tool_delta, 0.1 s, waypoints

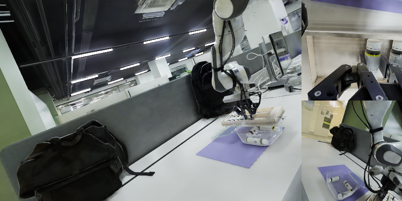R 480 360 866, 0 100 0, -60 0 80, 23. Camera 377, -2 5 100, 93 38 0

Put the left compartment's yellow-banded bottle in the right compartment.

R505499496501500500477
